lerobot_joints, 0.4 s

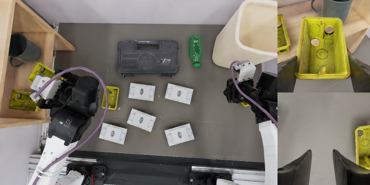R joints -10 102 86 -45 -13 -23, 416 -345 141, 50 15 -86, 30 -95 0, 35. L joints -21 95 94 -46 -80 -52, 399 329 325, 46 88 -13, 89 -45 8, 75. Camera 314 -1 861, 11 6 -99, 4 -100 -6
{"right_j1.pos": -9.8, "right_j2.pos": 101.6, "right_j3.pos": 86.2, "right_j4.pos": -45.1, "right_j5.pos": -12.9, "right_j6.pos": -23.1, "right_grip.pos": 39, "left_j1.pos": -21.1, "left_j2.pos": 95.1, "left_j3.pos": 93.9, "left_j4.pos": -46.2, "left_j5.pos": -79.7, "left_j6.pos": -51.8, "left_grip.pos": 85}

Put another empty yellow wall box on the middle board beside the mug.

{"right_j1.pos": -14.0, "right_j2.pos": 102.7, "right_j3.pos": 83.1, "right_j4.pos": -39.7, "right_j5.pos": -12.3, "right_j6.pos": -32.7, "right_grip.pos": 39, "left_j1.pos": -10.7, "left_j2.pos": 110.6, "left_j3.pos": 109.6, "left_j4.pos": -68.6, "left_j5.pos": -81.6, "left_j6.pos": -70.2, "left_grip.pos": 39}
